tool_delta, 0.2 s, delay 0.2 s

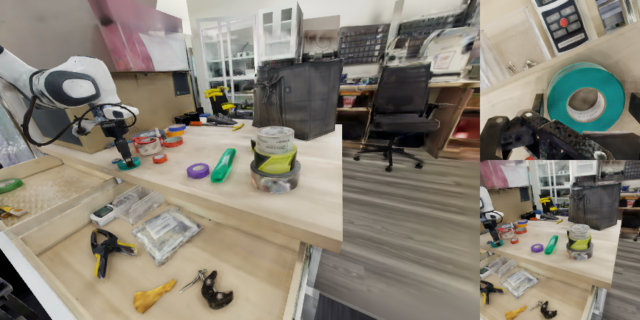R -439 271 578, 0 100 -1, -62 1 78, 88. Camera 281, -3 44 90, 100 7 0

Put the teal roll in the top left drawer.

R500499499500500500496
